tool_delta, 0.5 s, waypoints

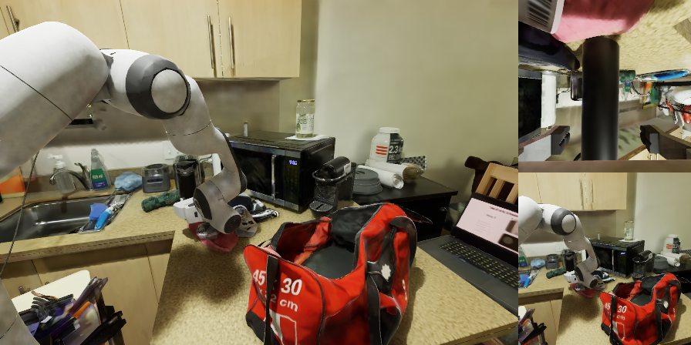R -273 385 831, -65 0 76, -76 2 -65, 78. Camera 515, -1 33 94, 100 3 0

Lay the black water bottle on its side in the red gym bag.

R503488554502500502500
